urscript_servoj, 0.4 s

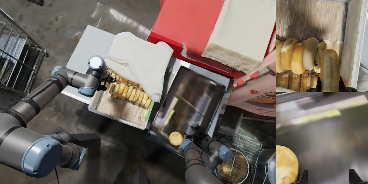R joints -97 -134 -118 -14 126 -83, 529 -336 48, 12 58 -81, 98 -22 -1, 63. L joints -76 -98 -122 -50 90 173, 478 279 226, 0 0 -100, -35 94 0, 26. Camera 321 -58 1346, 18 12 -98, 56 -83 0
servoj([-1.6861, -2.3414, -2.0589, -0.2402, 2.1990, -1.4491]) # right
rq_move(72) # right
servoj([-1.3313, -1.7166, -2.1286, -0.8693, 1.5713, 3.0174]) # left
rq_move(179) # left

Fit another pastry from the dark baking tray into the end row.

rq_move(74) # right
servoj([-1.2613, -1.6978, -2.1616, -0.8555, 1.5710, 3.1918]) # left
rq_move(180) # left
